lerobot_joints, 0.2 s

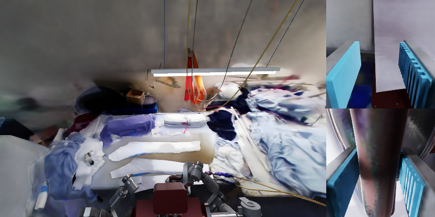R joints 130 -97 48 99 33 -115 -23, 317 -133 87, 8 26 -96, -99 13 -4, 31. L joints -93 -93 145 -127 12 124 -53, 309 239 51, 21 1 -98, 10 -99 1, 31. Camera -69 24 1249, 70 -3 -71, -4 -100 0
{"right_j1.pos": 129.5, "right_j2.pos": -97.2, "right_j3.pos": 47.7, "right_j4.pos": 98.9, "right_j5.pos": 32.8, "right_j6.pos": -115.0, "right_j7.pos": -23.0, "right_grip.pos": 42, "left_j1.pos": -92.5, "left_j2.pos": -93.2, "left_j3.pos": 144.8, "left_j4.pos": -127.3, "left_j5.pos": 12.4, "left_j6.pos": 124.4, "left_j7.pos": -53.1, "left_grip.pos": 42}

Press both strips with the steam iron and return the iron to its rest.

{"right_j1.pos": 130.3, "right_j2.pos": -95.9, "right_j3.pos": 46.2, "right_j4.pos": 98.7, "right_j5.pos": 34.6, "right_j6.pos": -114.0, "right_j7.pos": -21.5, "right_grip.pos": 0, "left_j1.pos": -92.5, "left_j2.pos": -93.2, "left_j3.pos": 144.8, "left_j4.pos": -127.3, "left_j5.pos": 12.4, "left_j6.pos": 124.4, "left_j7.pos": -53.1, "left_grip.pos": 43}
